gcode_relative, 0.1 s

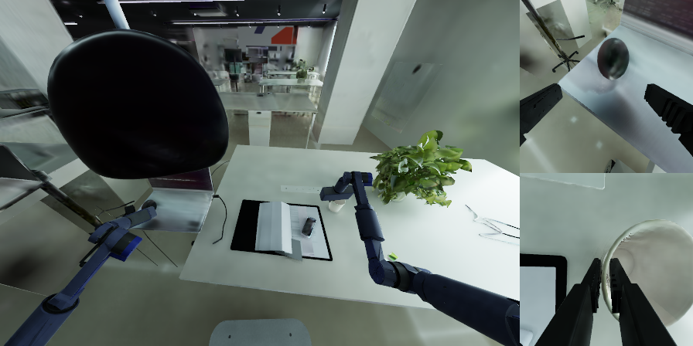R 742 -440 73, 32 -18 -93, -7 -98 16, 7. L 560 520 204, 63 39 -67, 52 -85 0, 82. Base. Camera 175 1 755, 78 -2 -63, -2 -100 0

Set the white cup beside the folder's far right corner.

T1 G91 G1 X0.0 Y0.0 Z0.0 A0.0 B0.0 C0.0 S23.9
T2 G91 G1 X0.0 Y0.0 Z0.0 A0.0 B0.0 C0.0 S82.0
